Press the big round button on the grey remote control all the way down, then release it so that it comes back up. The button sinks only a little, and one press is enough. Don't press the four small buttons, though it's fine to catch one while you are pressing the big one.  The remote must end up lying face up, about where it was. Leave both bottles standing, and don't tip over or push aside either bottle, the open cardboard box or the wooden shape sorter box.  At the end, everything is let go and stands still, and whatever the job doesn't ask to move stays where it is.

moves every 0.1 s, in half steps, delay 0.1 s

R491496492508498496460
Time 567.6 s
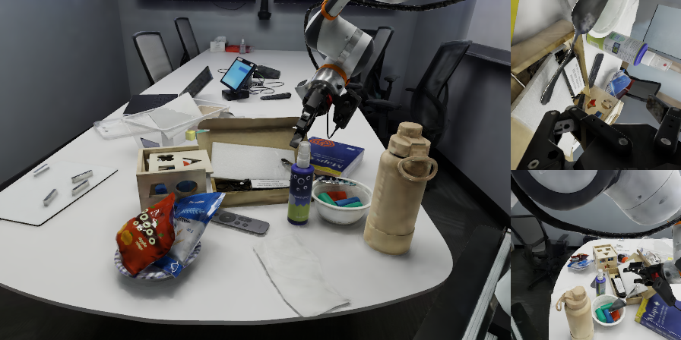C526 R523575447454552428506421439088e582469403

R480494484518496494460
R461492465530494488460
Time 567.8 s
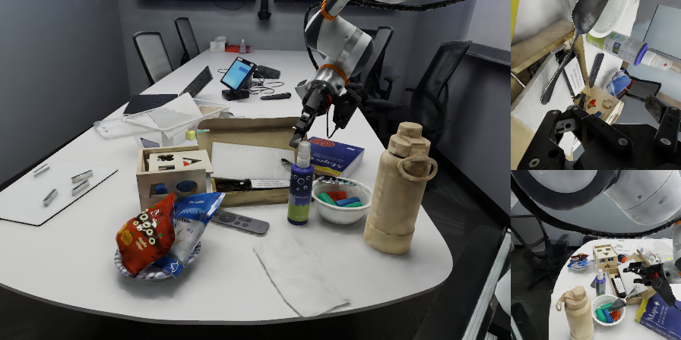C526 R522575447454553429506422438081e581469402

R452486445541492485460
R446484427546490481460
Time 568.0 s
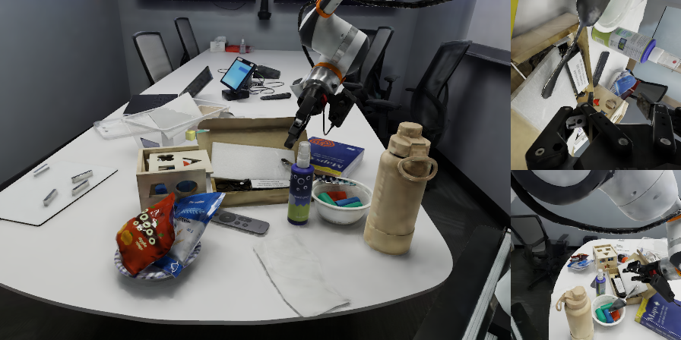C526 R518576447456559432505426433061e579466400

R446484417546490481460
R467484429534494484460
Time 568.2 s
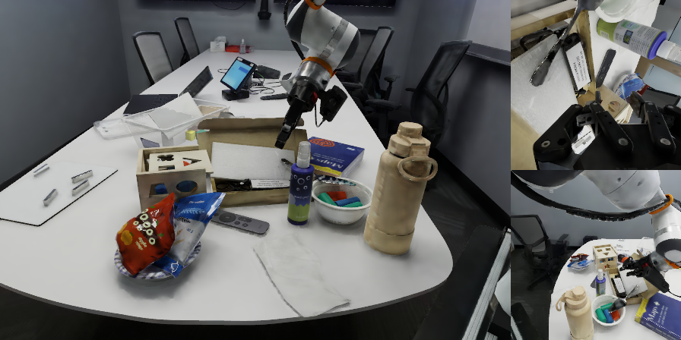C526 R512576443460568438505434425042e577461393

R473492432533496485462
R474500437534498484472
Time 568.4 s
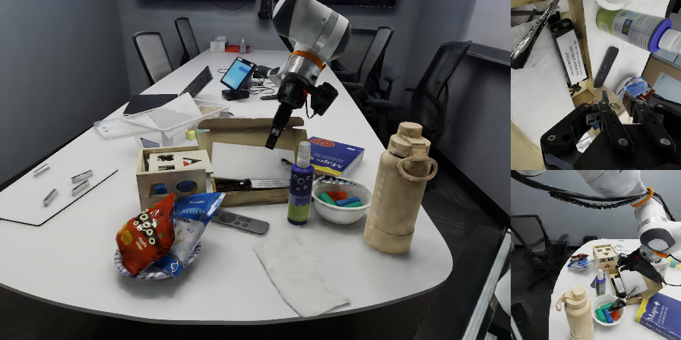C526 R506575438464575444505441419024e575456387

R482504446530498486481
R470506439533496485491
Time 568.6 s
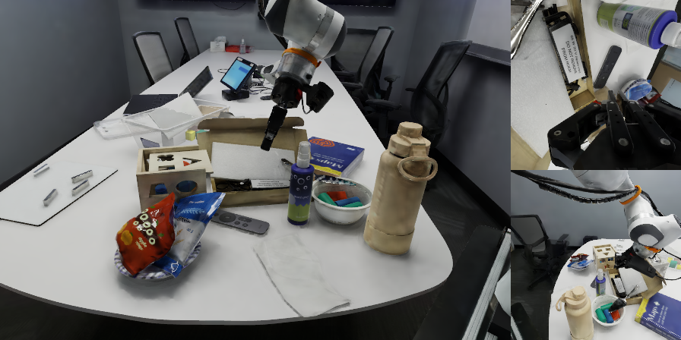C526 R503576435467580450504448415005e574453382

R462508436535496485500
R472506446530496486500
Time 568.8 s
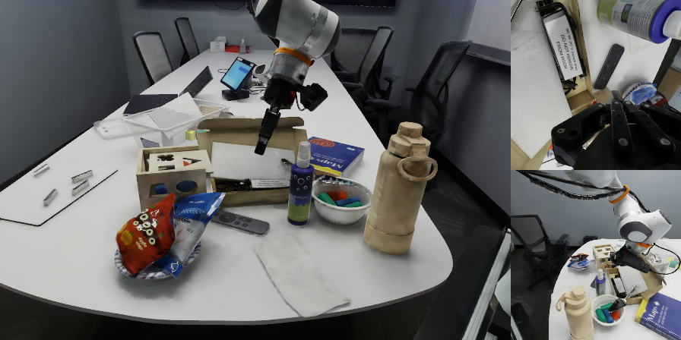C526 R500577431470585456503454411000e573450378

R470508445531496487500
R474508453533496485500
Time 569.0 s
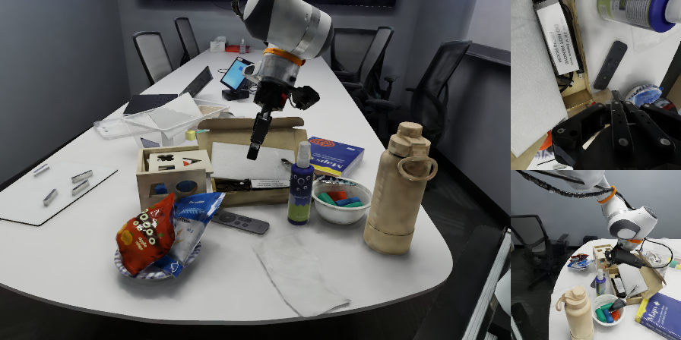C526 R496579427474589462504461408000e572449374

R480508461530498488500
R484508463530498488500
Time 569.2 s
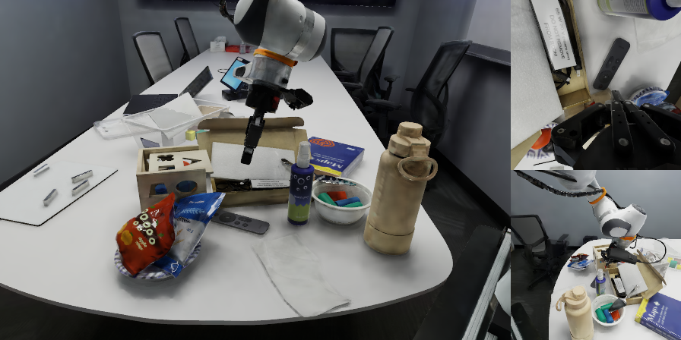C526 R492580424477592469504469405000e570448371

R487508469527498489500
R492508475526498490500
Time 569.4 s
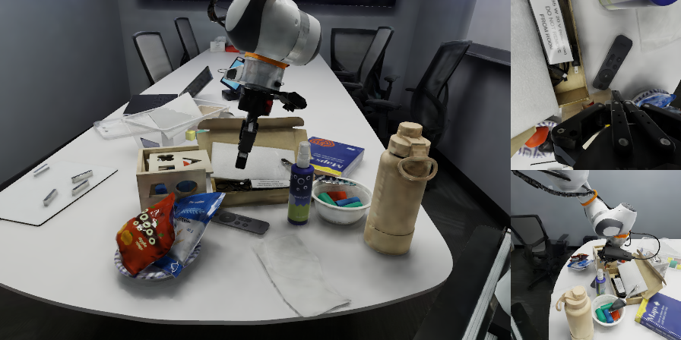C526 R490582421480595475504475403000e569447369

R496504479522498492500
R501500486518500494500
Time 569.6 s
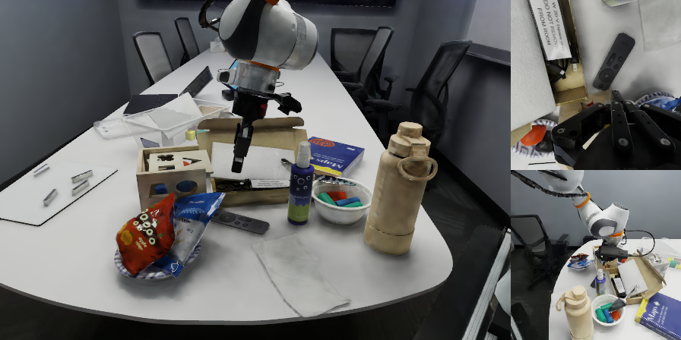C526 R488583419483596480505481402000e568447367

R508500491514500496500
R509500495512500495500
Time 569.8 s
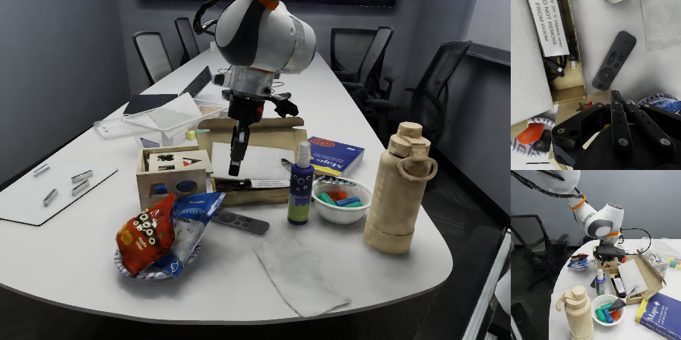C526 R487584418484597484506485401000e567447366

R508504496512500495500
R507506495514500496500
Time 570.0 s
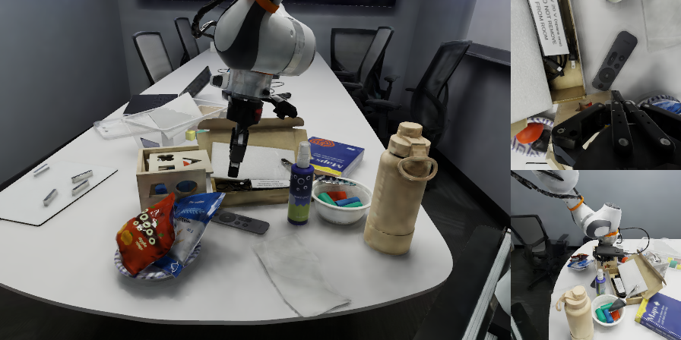C526 R486585417485598486506487401000e567447365

R505506494514502496500
R507504495511502496500
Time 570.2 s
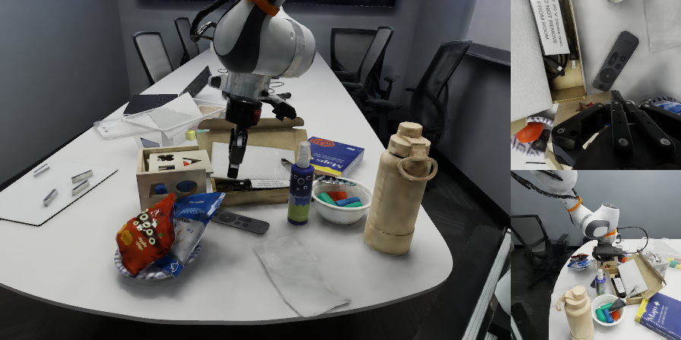C526 R486585417486598488506489401000e566447364

R508502499508502496500
R509498502
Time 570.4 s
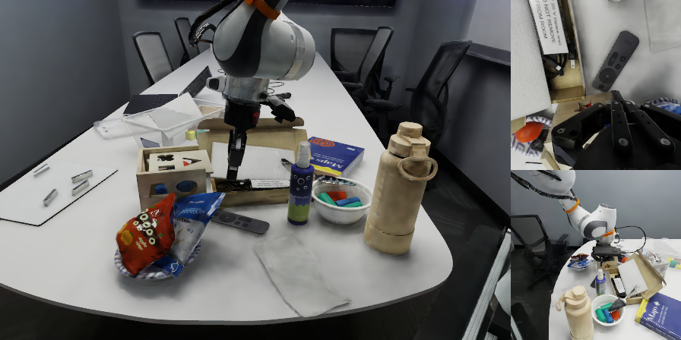C526 R486586416486599490506491401000e566447364

R511498506
R509498505
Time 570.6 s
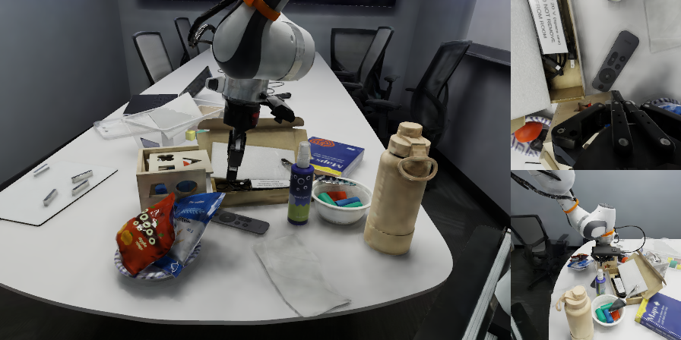C526 R486586416487599491506492401000e566447363

R510498503
R507498501
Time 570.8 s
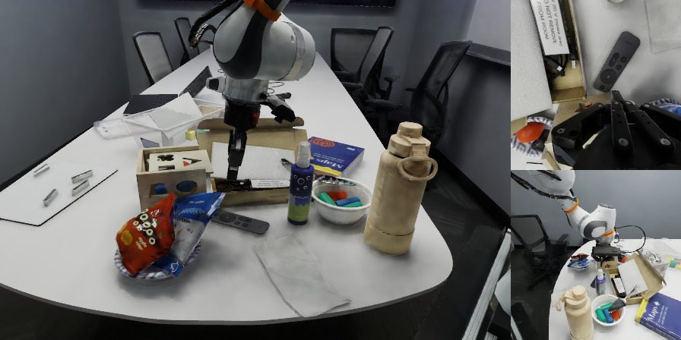C526 R486586417487599492506492400000e566447363

R507496498
R504496498
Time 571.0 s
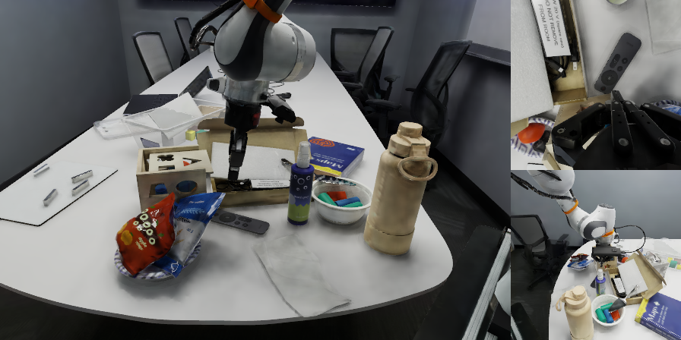C526 R487586417487599492506493400000e566447363

R503494497
R501494498
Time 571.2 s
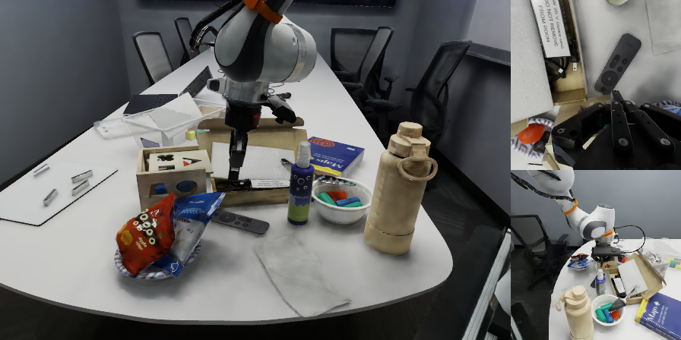C526 R487586417487599493505493400000e566447363

R501494498
hold
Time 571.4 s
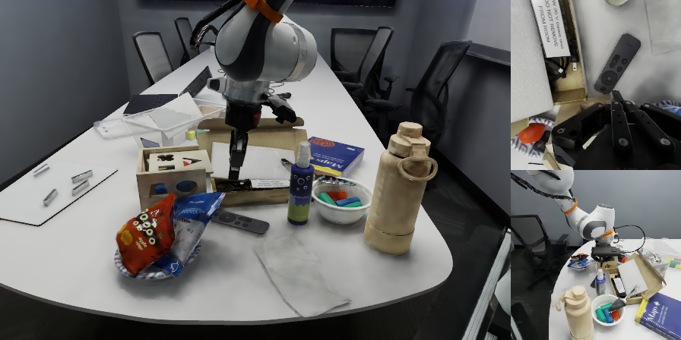C526 R487586417487599493505494400000e566447363

hold
hold
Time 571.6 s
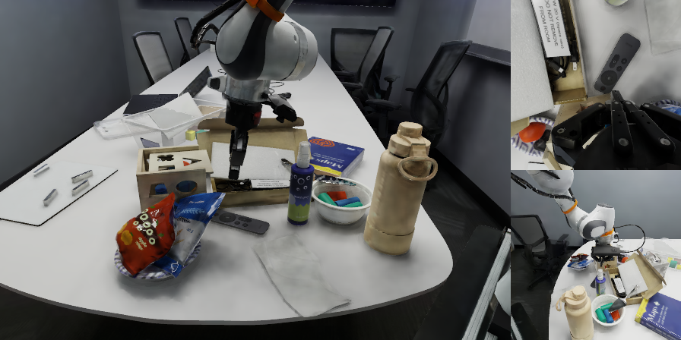C526 R487585417487599493505494400000e566447363

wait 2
R492538494496500502500
R485574487495500503500
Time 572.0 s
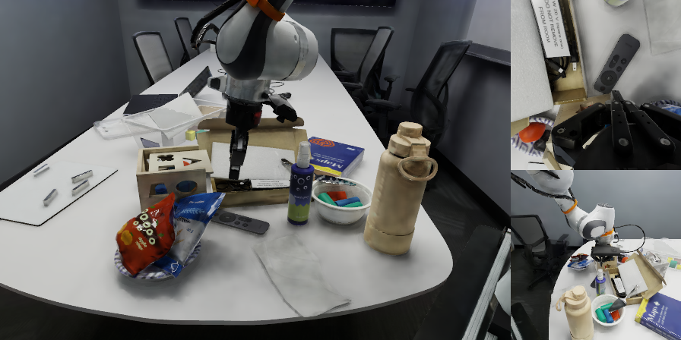C526 R487585417487599493505494400000e566447363

R478606482492500506500
R471630484492498506500
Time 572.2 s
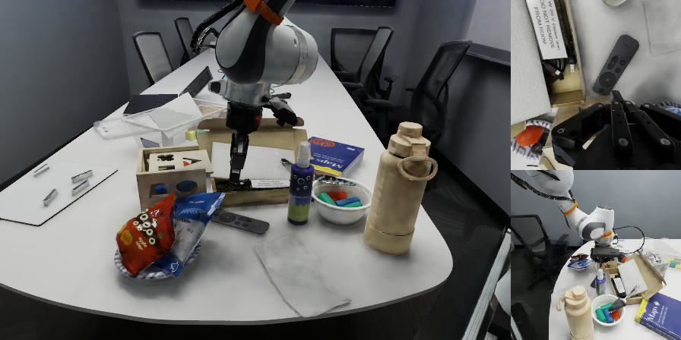C526 R487588415487599492505493400000e565448363

R477620494495498506500
R478598505495498506500
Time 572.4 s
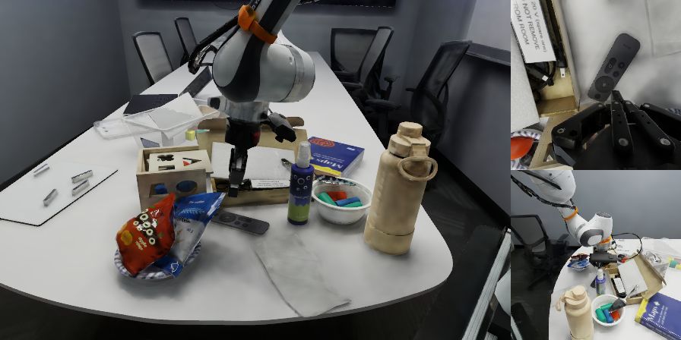C526 R487597413487599491505492400000e561451365

R476568511495498506500
R473546514496500507500
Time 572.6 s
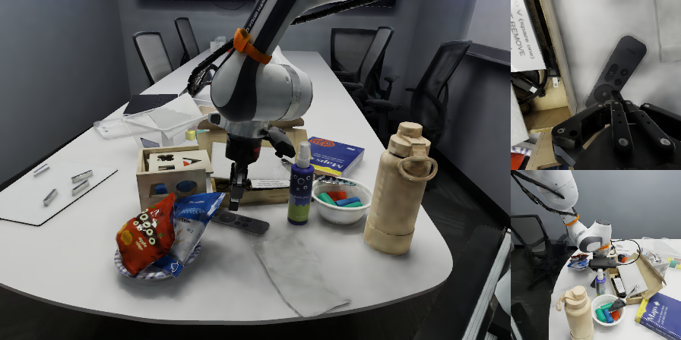C526 R487604412487599491505491401000e558455367

R473532514496500507500
R476528511496500507500
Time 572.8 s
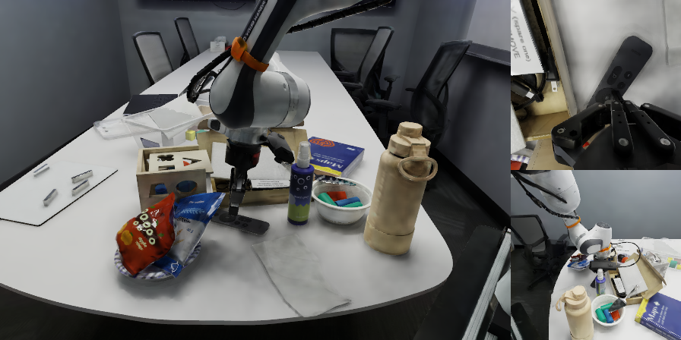C526 R487606412487599490505491401000e556457369

R478524508498500506500
R481522508496500505500
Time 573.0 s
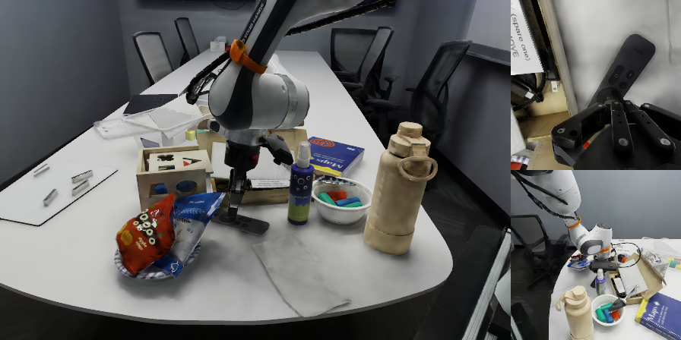C526 R486607413486599491505491401000e556457369

R481518508496500505500
R481516508496500505500
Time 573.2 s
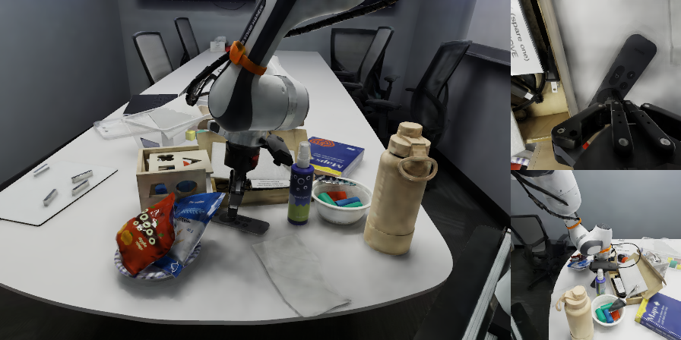C526 R486607413486599491505491401000e556458369

R481516508496500505500
R482516506496500505500
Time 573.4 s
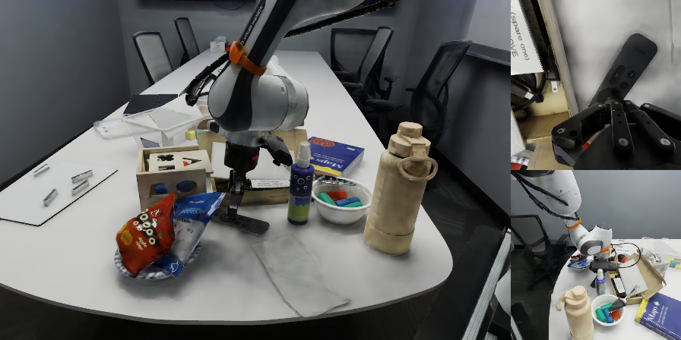C526 R486607413486599491505491401000e556458369

R485516506496498505500
R491512505
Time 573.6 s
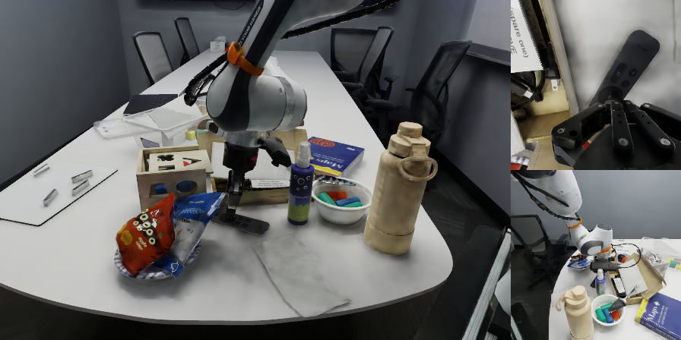C526 R485608413485598490505491401000e555459370

R495508503
hold
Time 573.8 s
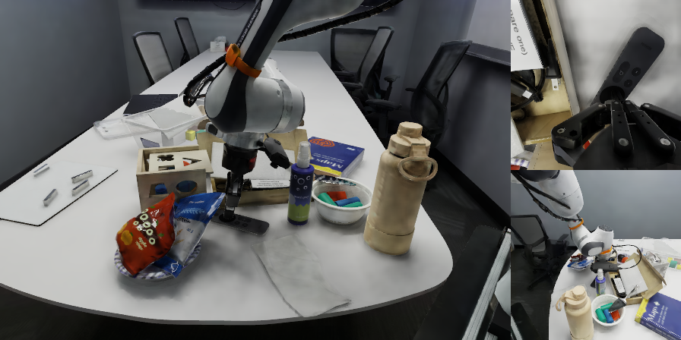C526 R484609414484598489506490401000e555460371

R500504497
R501504496
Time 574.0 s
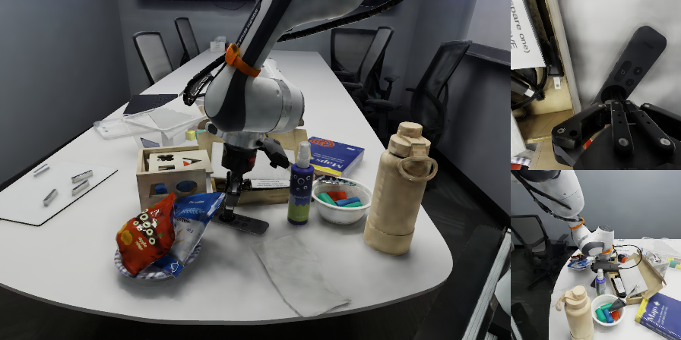C526 R484609414484598489506490401000e555460372

R503502497
R503502497
R503502497
R503502497
R503502497
R503502497
R503502497
R503506497
R503508497
R503508497
R503508497
R503508497
R503508497
R503508497
R503508497
R503508497
R503508497
R503508497
R503508497
R503508497
R503508497
R503508497
R507466501500500500540
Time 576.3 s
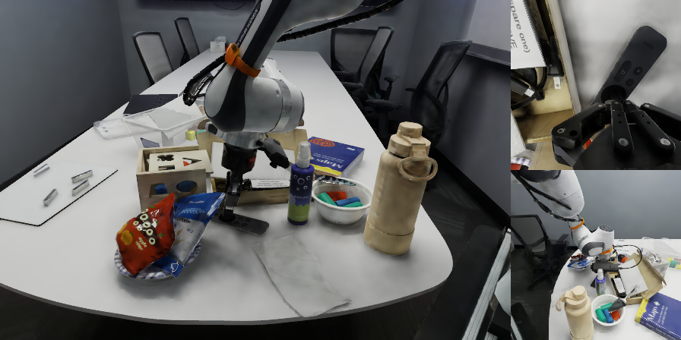C526 R484609414484598489506490401000e555460372

R512426507500500500540
R520380514500500500540
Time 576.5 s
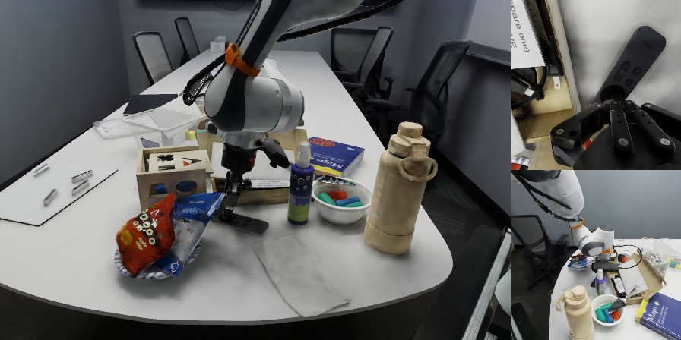C526 R483609414484598489506490401007e555459371

R530338520501500498540
R530356514501500498540
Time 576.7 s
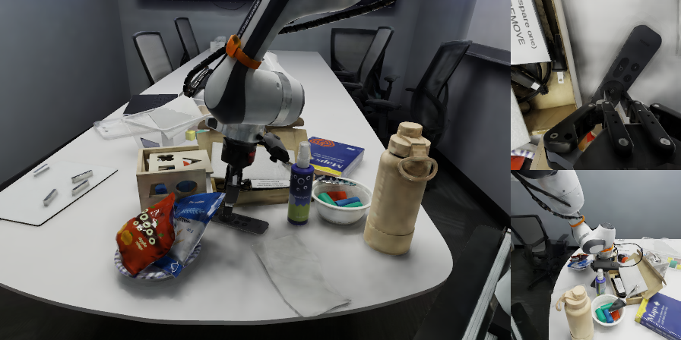C526 R483604415483598488507489401025e557457370

R537348505503502497540
R544350500503504497540
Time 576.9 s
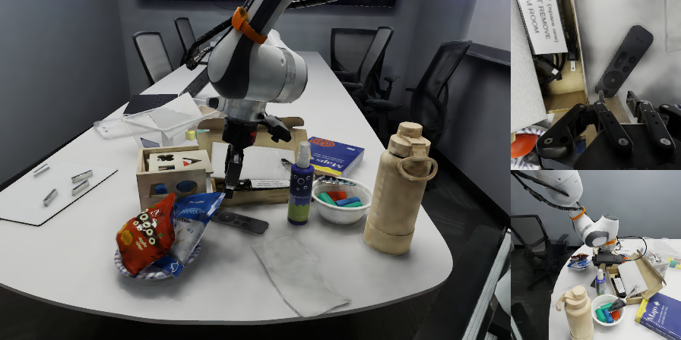C526 R484594418483598488508489401043e562452368

R539386496504504495540
R533418494503504497532
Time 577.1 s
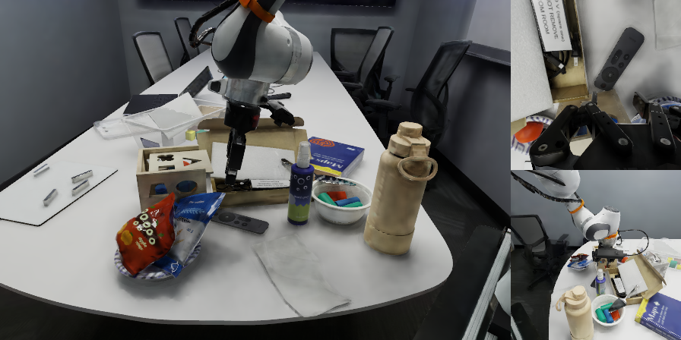C526 R485585418483598488508489401061e566448366

R530452491503504497523
R528472492504502495514
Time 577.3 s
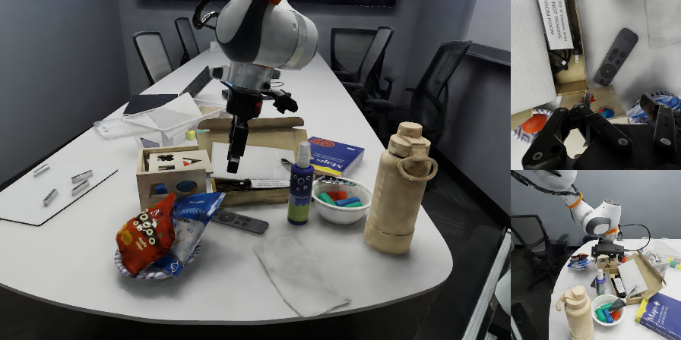C526 R486580418482598487507489401079e569446364

R524478493504502495505
R521476496504502495500
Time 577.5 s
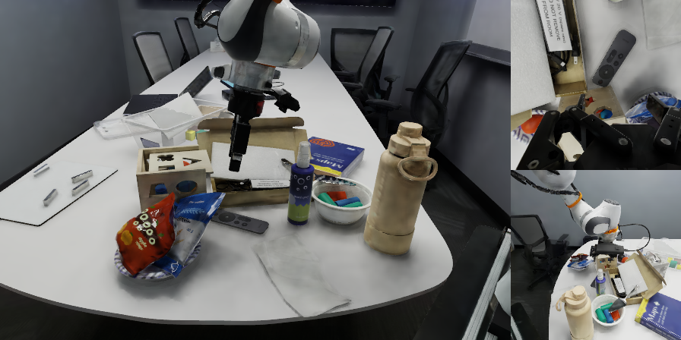C526 R487580418483598487507489401088e569445364

R515474497
R510478498
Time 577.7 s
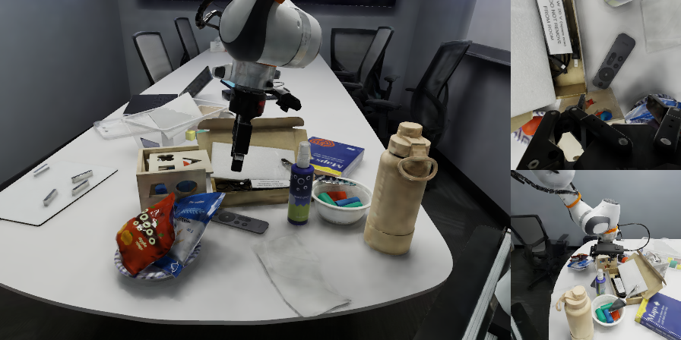C526 R488580418484598488507489401088e570445363

R507486498
R504494498
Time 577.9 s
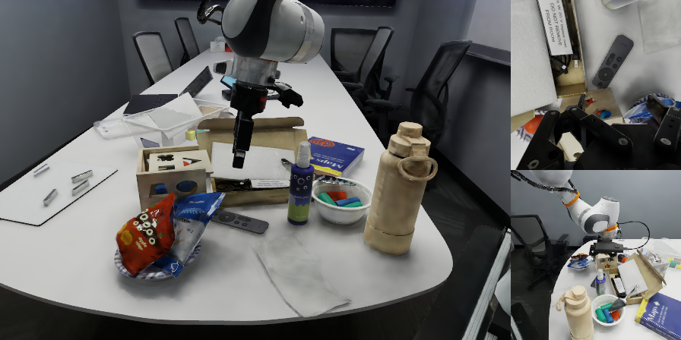C526 R488577418484598489506490401088e572443362

hold
R499506502
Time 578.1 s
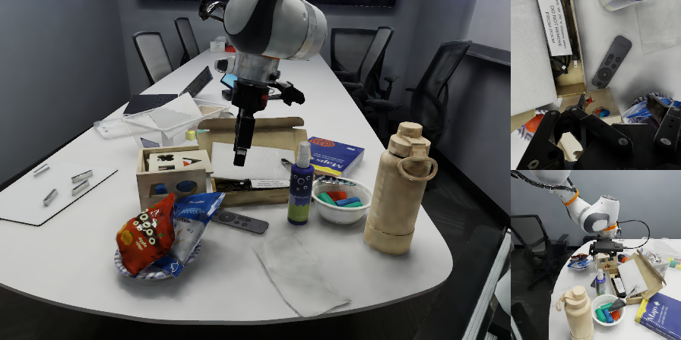C526 R489577417484598489506490401088e572443362

R496506502
R496506502
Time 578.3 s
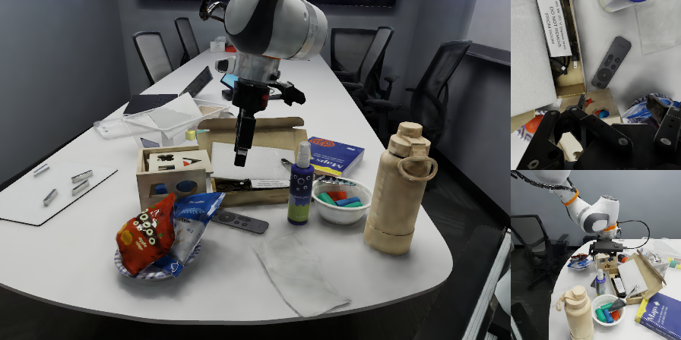C526 R489577417484598489506490401088e572443362

R495504503
R495504503
R495504503
R495504503
R495504503
R495504503
R495502503
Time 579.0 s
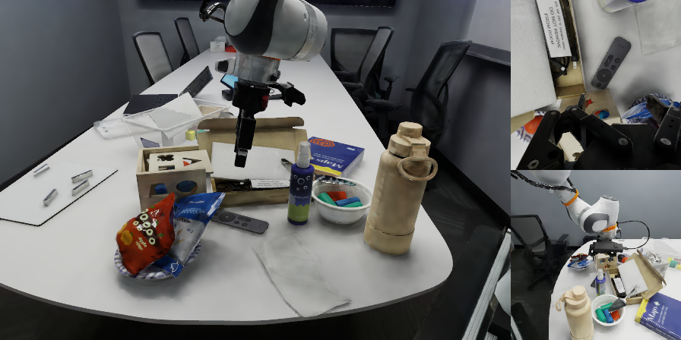C526 R489577417484598489506490401088e572443362

R495500503
R495500503
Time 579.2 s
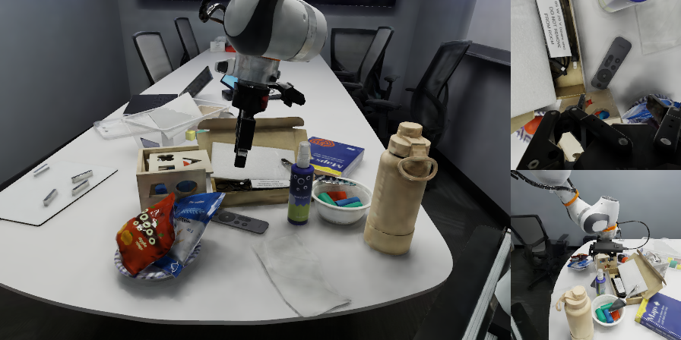C526 R489577417485598489506490401088e572443362

hold
hold
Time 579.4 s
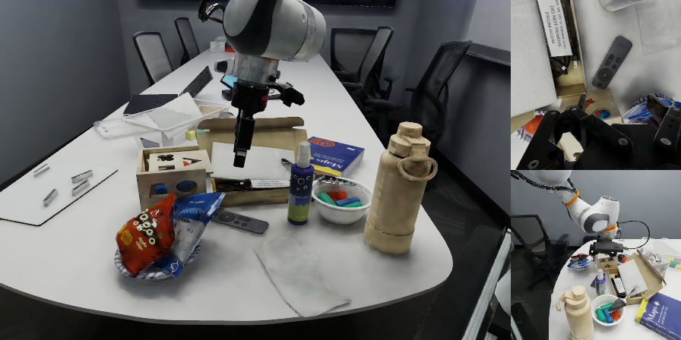C526 R489577418484598489506490401088e572443362

hold
hold
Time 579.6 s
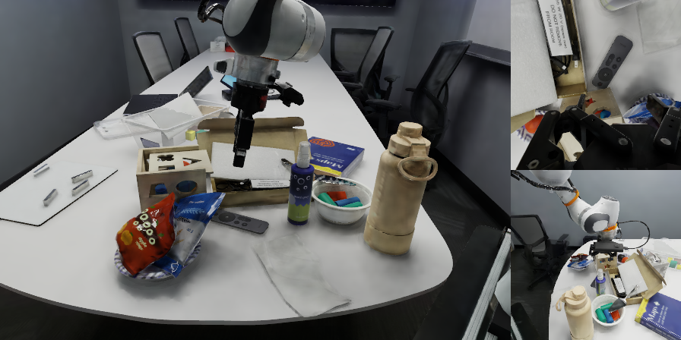C526 R489577418484598489506490401088e572443362

hold
hold
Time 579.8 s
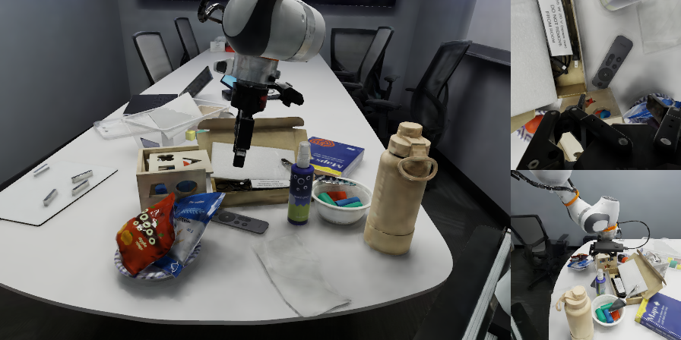C526 R489577418484598489506490401088e572443362

hold
hold
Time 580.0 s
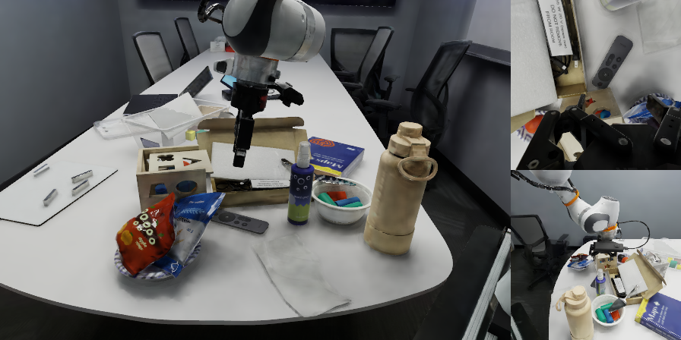C526 R489577418484598489506490401088e572443362

hold
hold
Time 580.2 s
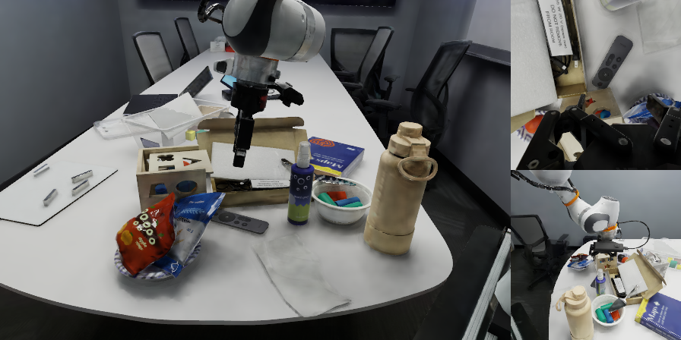C526 R489577418484598489506490401088e572443362

hold
hold
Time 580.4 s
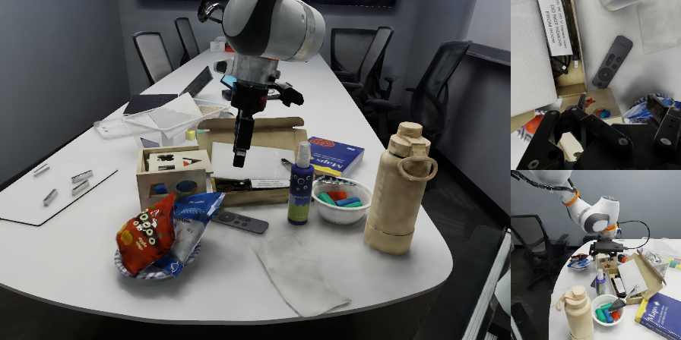C526 R489577418484598489506490401088e572443362

hold
hold
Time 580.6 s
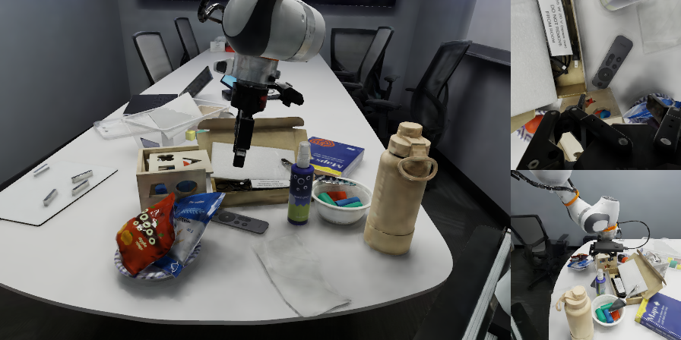C526 R489577418484598489506490401088e572443362

done
